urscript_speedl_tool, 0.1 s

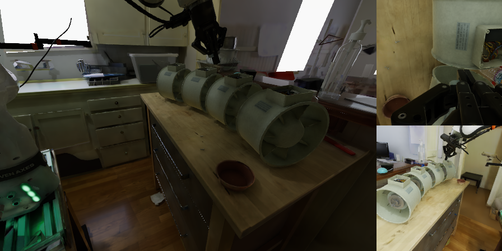R 97 36 577, 41 91 6, 83 -40 39, 5. Camera 321, 1 45 89, 100 -3 0

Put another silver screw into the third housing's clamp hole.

speedl(in_tool([-0.033, 0.090, -0.010, 0.04, 0.41, 0.51]), a=5)
rq_move(254)
